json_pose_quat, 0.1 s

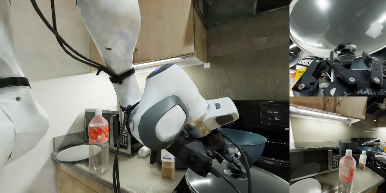R 425 -300 118, 53 -40 -74, 62 78 2, 70. Camera -39 -291 316, 86 51 0, 51 -86 -1
{"arm": {"position": [0.425, -0.300, 0.118], "rotation": [0.341, 0.311, 0.881, -0.108], "gripper": 0.070}}

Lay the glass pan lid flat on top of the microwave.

{"arm": {"position": [0.428, -0.306, 0.117], "rotation": [0.340, 0.307, 0.882, -0.114], "gripper": 0.071}}
